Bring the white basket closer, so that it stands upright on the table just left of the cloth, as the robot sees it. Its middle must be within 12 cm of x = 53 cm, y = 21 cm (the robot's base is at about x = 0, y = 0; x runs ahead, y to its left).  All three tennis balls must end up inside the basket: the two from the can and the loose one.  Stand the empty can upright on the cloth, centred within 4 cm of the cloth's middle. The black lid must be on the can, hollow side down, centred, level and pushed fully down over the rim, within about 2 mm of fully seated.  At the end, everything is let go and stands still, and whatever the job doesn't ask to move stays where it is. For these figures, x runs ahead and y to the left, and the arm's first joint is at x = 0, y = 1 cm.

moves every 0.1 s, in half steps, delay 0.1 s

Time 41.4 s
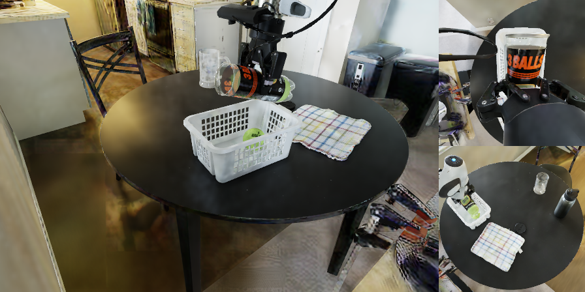C534 R523572410489599488448504585071e616453354

R462576507546500444490
R470570514542500442490
R477562521542498442490
R482556529541498443490
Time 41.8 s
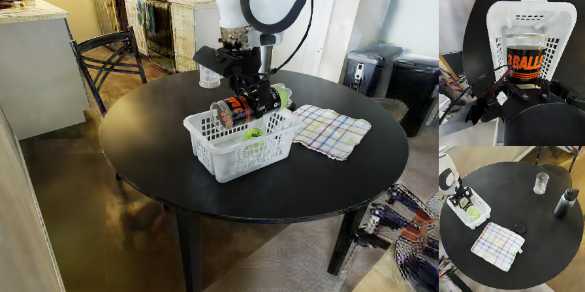C534 R522584407516598506448503586071e604459357

R487552532542498446490
R492542535538498453490
R498532537534498458490
R507506540526496471490
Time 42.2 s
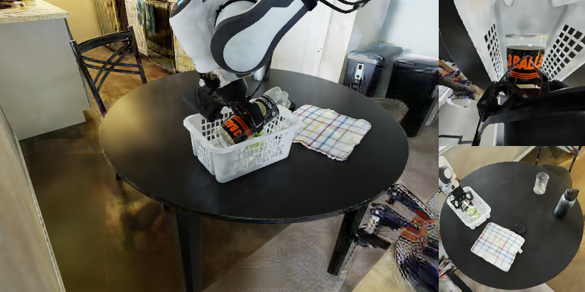C534 R525595409547585525449503586071e588471359

R515484543518496483490
R522464543512496493490
R526452541508496498490
R529446536506494502490
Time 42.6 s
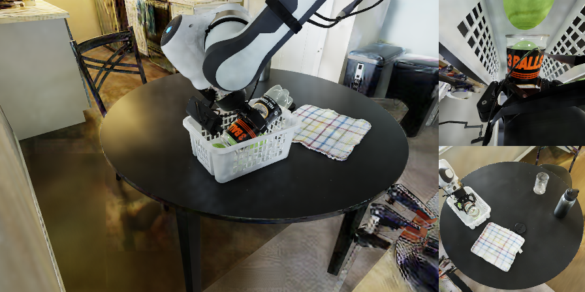C534 R529596415557577531450502587071e583476359

R533444526503494502490
R535444520502492501490
R534446517499490502490
R524456511499490502490
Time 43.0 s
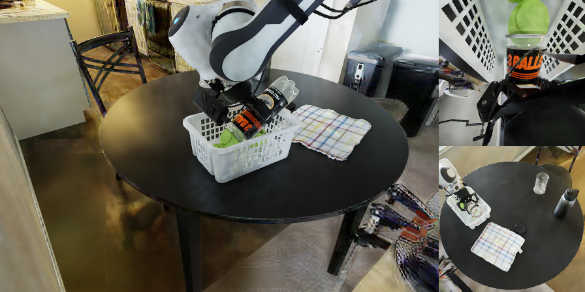C534 R533591420557576531452500588071e586473359

R516466505499490502490
R507474500499490502490
R501480498499488502490
R501482498499488502490
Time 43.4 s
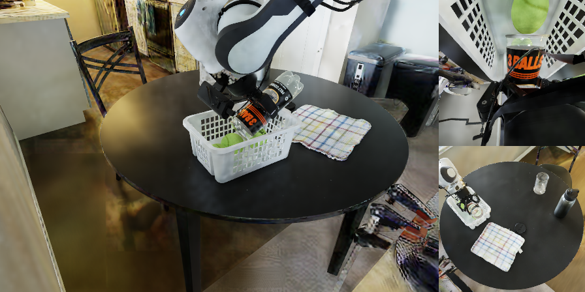C534 R536589421558576531452500588071e588471359

R499484497501490503490
R495490497500494504490
R494496498
R496502500
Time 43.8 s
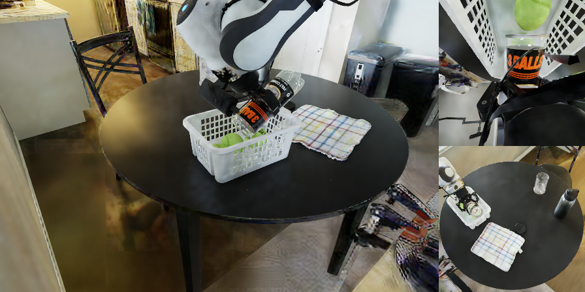C534 R536586420556576533449501586071e590469357

R498506503
R498506503
R498506503
R496504502
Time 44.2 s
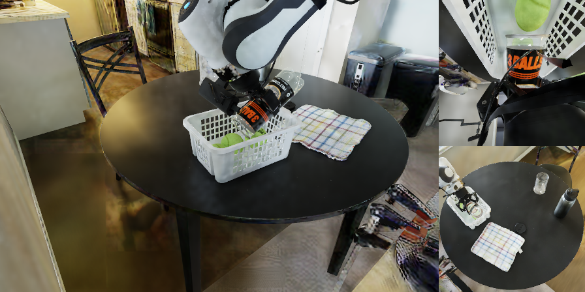C534 R536586420555576533448500585071e591468357

R497502501
R497502501
R497502501
hold
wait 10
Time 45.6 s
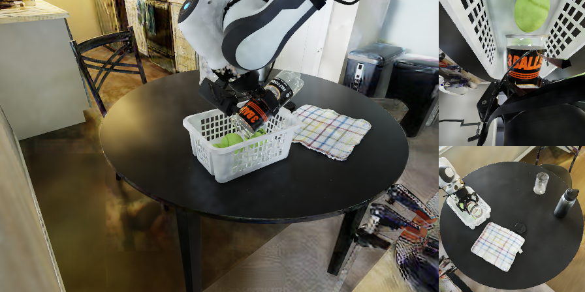C534 R536587421555577533448500585071e590469358

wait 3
R504488500493500510490
R508476503487498520490
R516460505474496540490
R530444505464494555490
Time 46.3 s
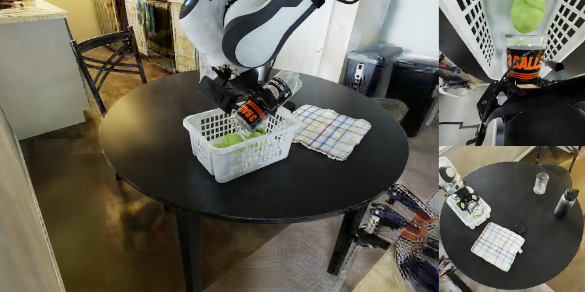C534 R535586422551580532448500585071e593467358

R553436506459492564490
R569436504458492568490
R585452505458492568490
R593468503458490568490
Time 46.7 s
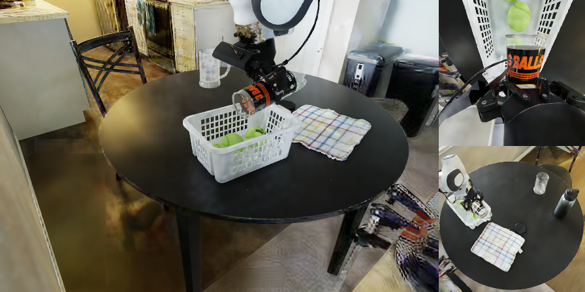C534 R538580427524596513446502584071e607458359

R602486509458490568490
R606498516459492567490
R604502524462494566490
R597502527462494566490
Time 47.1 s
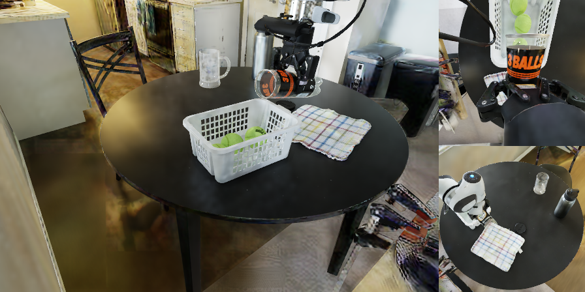C534 R552578431490599489442504582071e621452357

R586500522460494565490
R578496519456492564490
R567494522454492563490
R559496531454492563490
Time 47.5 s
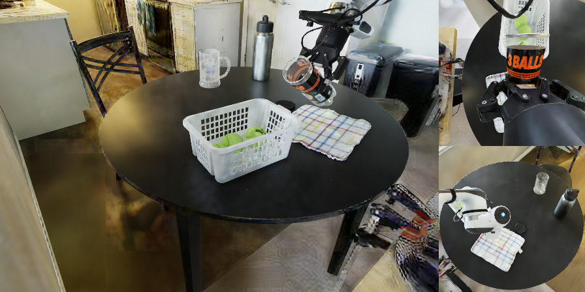C534 R567578434460586468440502580071e627453363

R553498536452492564490
R549502539452492564490
R548510540450494563490
R547518542448494562490
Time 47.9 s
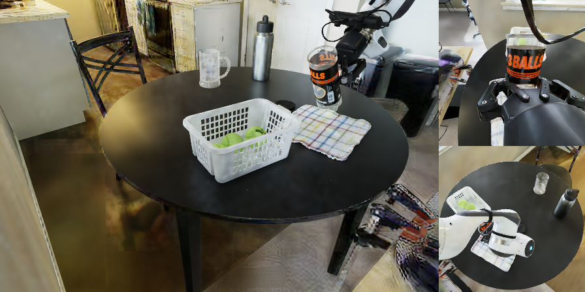C534 R576576437440563450437501577071e629459377

R539528539451494557490
R533536538455494552490
R517538530467494540490
R505536522475494531490
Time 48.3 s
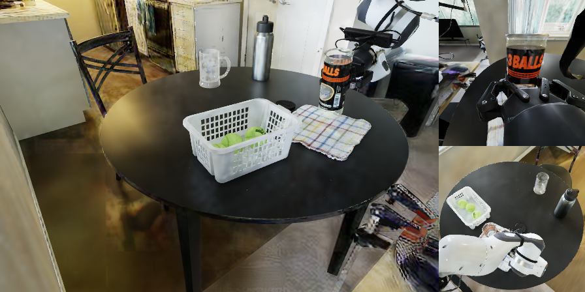C534 R585580441427526437435501576071e635479399

R497526515485494519490
R492516512491496511490
R493508510495498504490
R495502508
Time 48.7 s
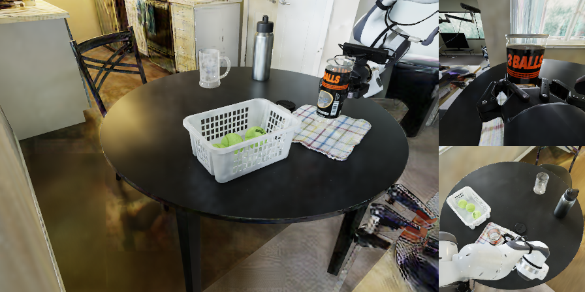C534 R585586443427514434433500574071e637491407

R497500505
R499502502
R499504502
R500504500
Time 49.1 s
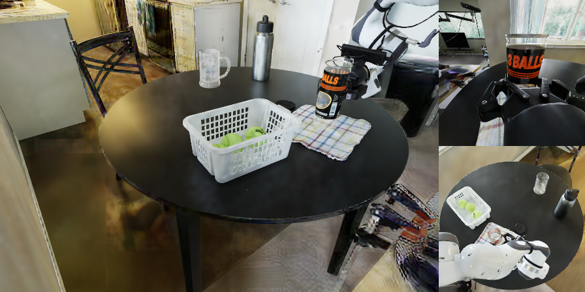C534 R585587444427514433433500574071e637493408

R500502500
hold
hold
hold
R499498502497500501517
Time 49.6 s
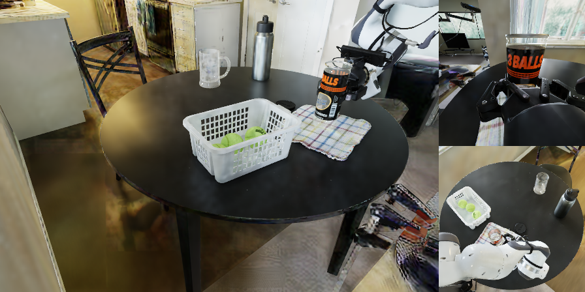C534 R585588444427514433433500574071e637493408

R499498502497500501517
R499498502497502501517
R499498502497502501511
hold
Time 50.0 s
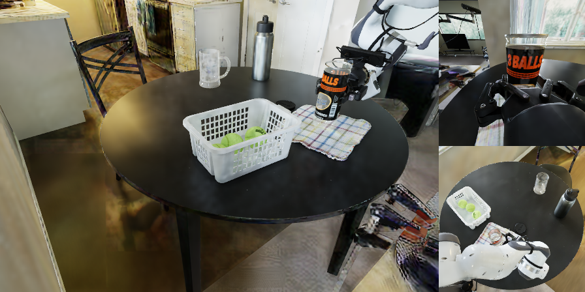C534 R585588444427512433433500574087e637494408

hold
hold
hold
hold
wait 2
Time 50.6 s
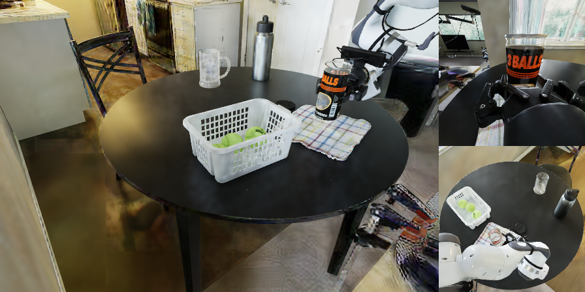C534 R585588444426512434433500574088e637494408

hold
R516498515505496496500
R534496532508492491500
R561496561518482483500
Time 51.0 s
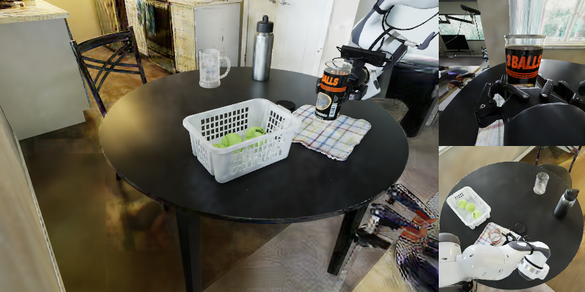C534 R585587445426513434433500574088e637494408

R583502582526472474500
R573518593536462466500
R554532594541456462500
R513554582547452461500
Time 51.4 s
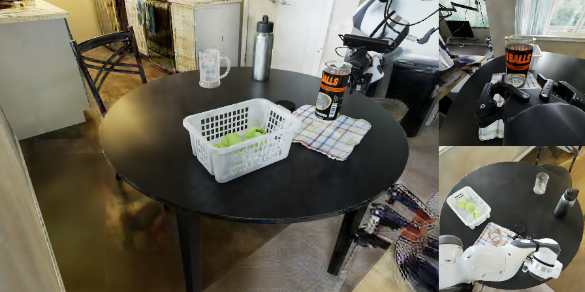C534 R595586456436530429426499567088e637497410

R483572570548450462500
R456582564554450464500
R443584563559448467500
R440570566563448472500
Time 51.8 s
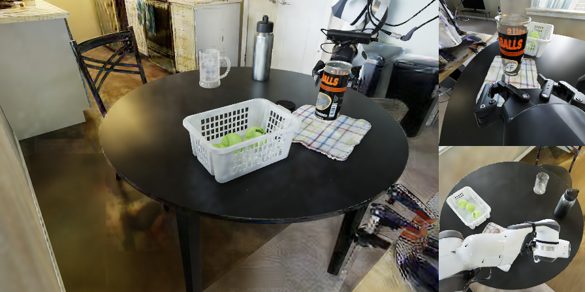C534 R592593466458555428413500550088e630502410

R443556570566448476500
R446536577565448480500
R447520578566448483500
R447502578566446486500
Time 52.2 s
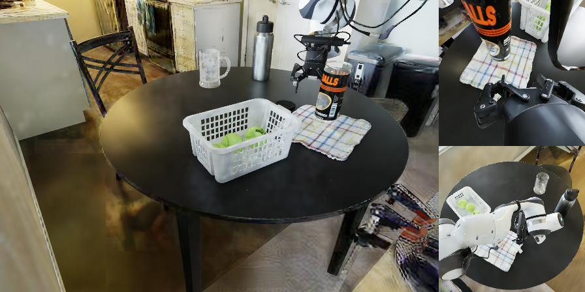C534 R580602475482579441404500529088e617502408

R446490580567446488500
R450486570566446493500
R456486560564446496500
R473488542558450499500
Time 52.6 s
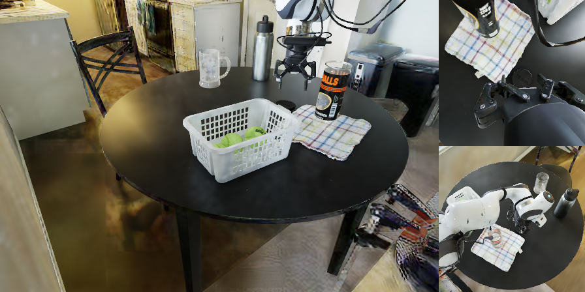C534 R568603488497595468400499507088e608498402

R487488527552452500500
R503490509542460501500
R514490497533466500500
R519488489522474500500
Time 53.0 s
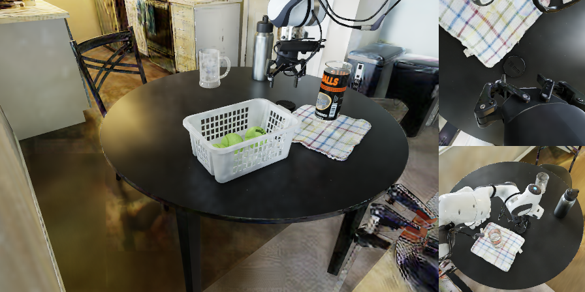C534 R562603495499600491401498490088e604491397

R520486487516480498500
R518484488509484497500
R514484490509484497500
R510484492507486497500
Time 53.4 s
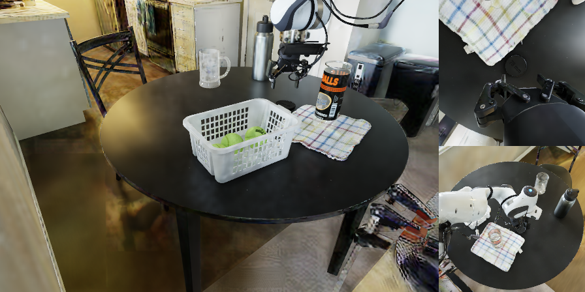C534 R564603494499600496401498486088e604487394

R509486494507486497500
R509490489505490496500
R509496489502492497500
R508502491
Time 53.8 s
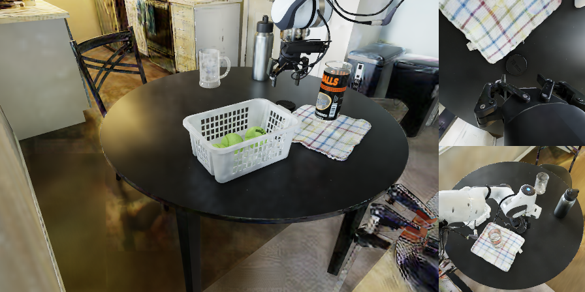C534 R564601494500600499402500481088e604485393

R505504496
R502504501
R501504503
R498502503
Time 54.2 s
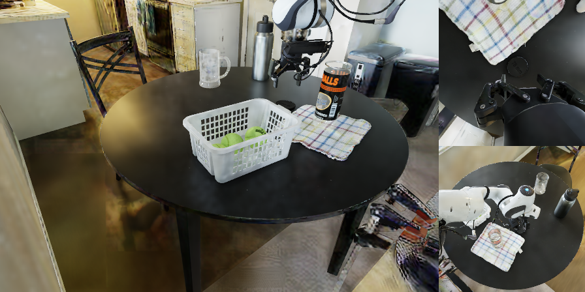C534 R565601492501600499402500479088e604484392

R497502505
R497502505
R497502505
R497502505
R497502505
R497502505
R497502505
R498502503
R498502503
R499504502
R499504502
hold
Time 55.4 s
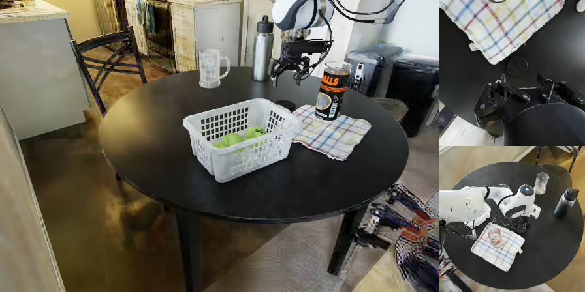C534 R565601493500600499402500479088e604484392

hold
hold
hold
hold
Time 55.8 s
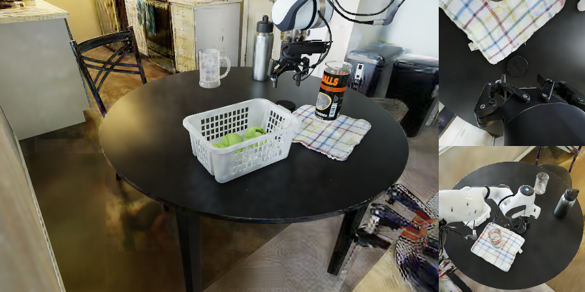C534 R565602493501600499402500479088e604485392

hold
R503520492
R504542486
R505560484
R503568485
R500562488
R498544492
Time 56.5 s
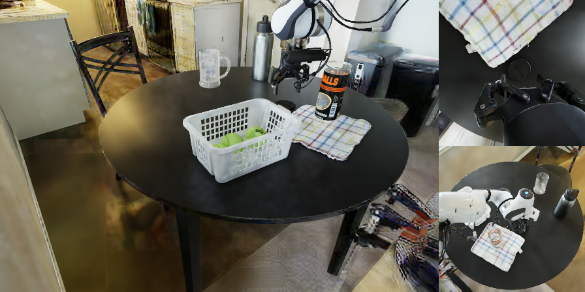C534 R566609492502600498402502479088e603487394

R497534493504502505500
R496526495503502507500
R494522494503502507500
R494518494
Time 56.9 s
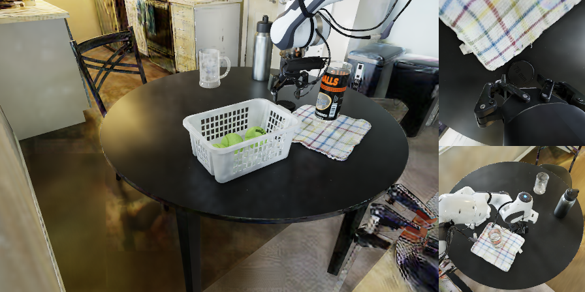C534 R566614492502600499402502479088e602490395

R494518494
R494518494
R494516494
R496516495
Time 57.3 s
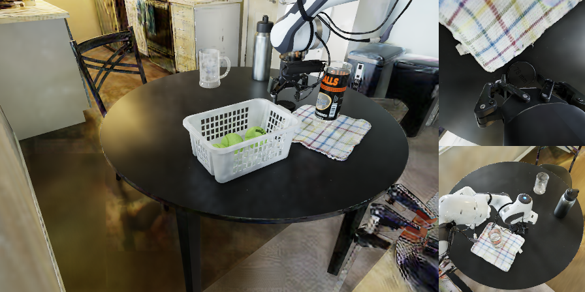C534 R566617491502600499402502479088e602491396

R496516495
R496512495
R495508497
R493506496
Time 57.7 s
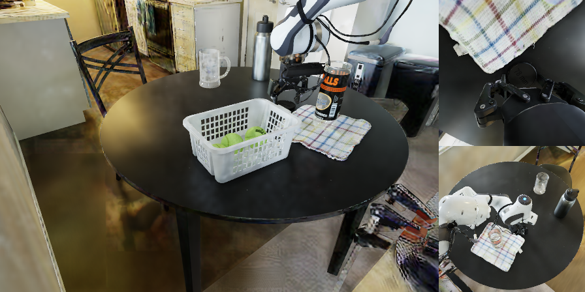C534 R566619491502600499402502480088e602492396

R493502496
R493502496
R495502497
R496502495
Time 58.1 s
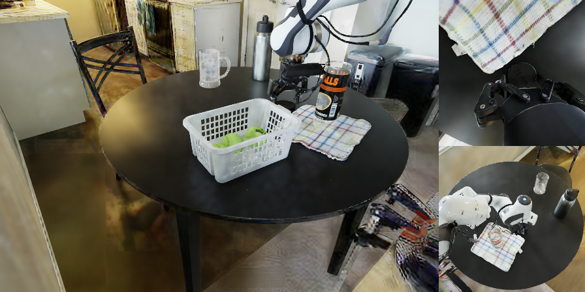C534 R566619491501600499402501480088e602492396

R499502494
R500500496
R500498496
R501496498
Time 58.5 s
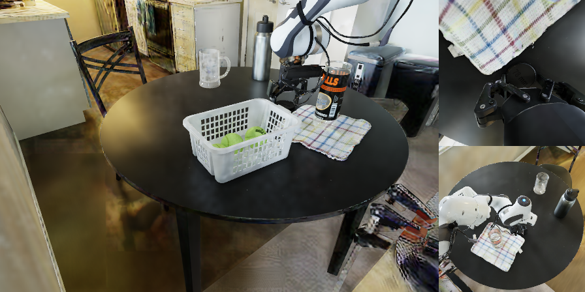C534 R566620491500600500402500481088e602492396

R501494498
R501494498
R501494498
R499494497
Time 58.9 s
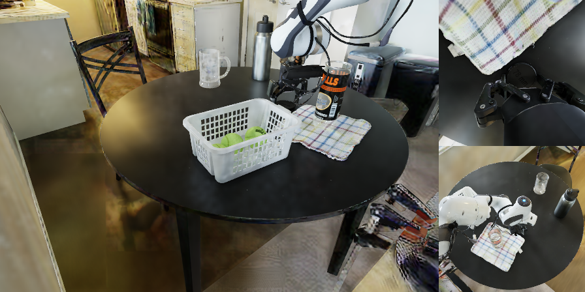C534 R566620491500600500402500480088e602492396

R499496497
R500496496
hold
hold
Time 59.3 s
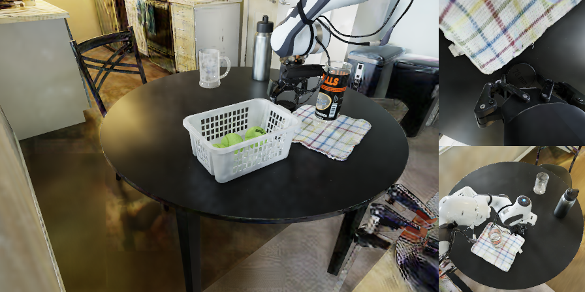C534 R566620491499600500402499480088e602492396

hold
hold
hold
hold
R500500500498500499460
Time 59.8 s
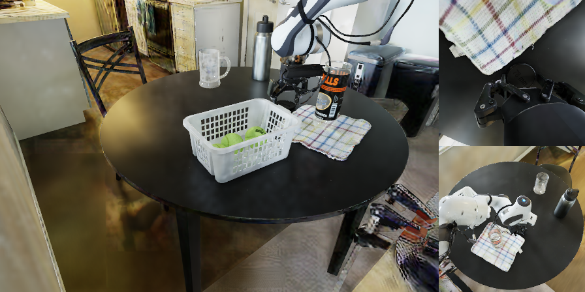C534 R566620491499600500402499480088e602491396

R500500500498500499460
R500500500498500499460
R500502500498500499460
R500502500498500499460
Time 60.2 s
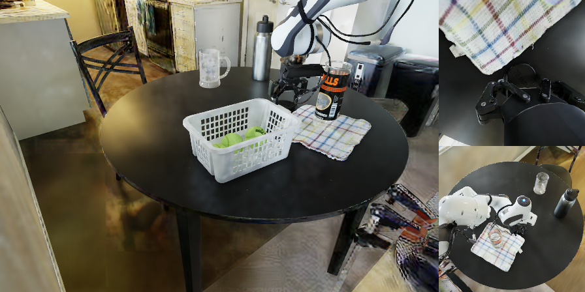C534 R566619491499600500402499480079e602491396

R500502500498500499460
hold
hold
hold
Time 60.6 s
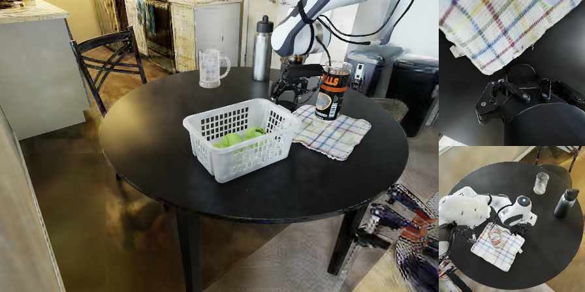C534 R566619490500600499402499480079e602491396

hold
R501472503
R501442503
R507396497
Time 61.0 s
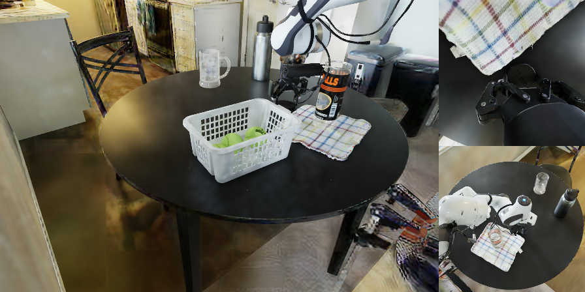C534 R565619490499600499402499480079e602490395

R513358487
R525336473
R534330458
R542336442
